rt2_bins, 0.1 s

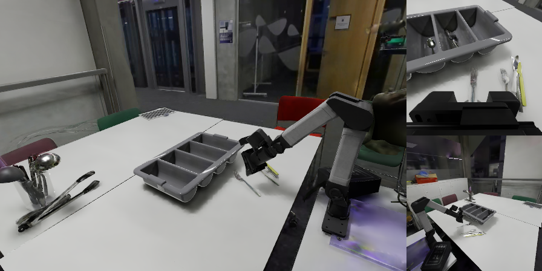R 351 -32 73, 66 -31 -69, -42 -91 1, 21. Camera 14 753 646, 55 -73 -41, -81 -58 -5

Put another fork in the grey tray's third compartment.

0 129 128 127 128 128 128 182
